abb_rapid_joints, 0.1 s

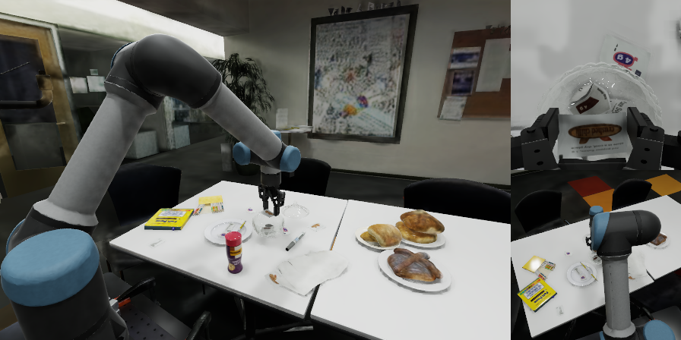R joints -191 -54 92 -128 -90 8, 668 5 93, -1 0 -100, -33 -94 0, 54. Camera -94 -457 527, 78 55 -29, 56 -83 -3
MoveAbsJ [-191.1,-53.8,92.3,-127.8,-90.1,8.1], vmax, fine, tool0;
g_MoveTo 53.6;

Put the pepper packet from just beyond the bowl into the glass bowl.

MoveAbsJ [-191.3,-54.4,95.4,-130.8,-90.1,8.3], vmax, fine, tool0;
g_MoveTo 43.9;
